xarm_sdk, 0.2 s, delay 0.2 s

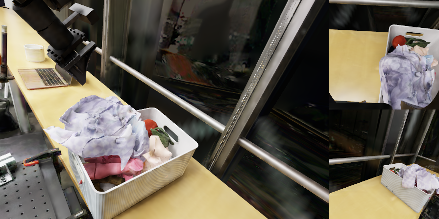R 409 121 338, 66 11 -75, 17 -99 0, 61. Camera 281 -387 560, 62 62 -49, 77 -60 22
arm.set_servo_cartesian([408.8, 120.9, 337.5, 179.6, -41.6, 10.2])
arm.set_gripper_position(706)

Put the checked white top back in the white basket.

arm.set_servo_cartesian([417.2, 112.8, 290.4, 179.8, -32.8, 18.3])
arm.set_gripper_position(708)
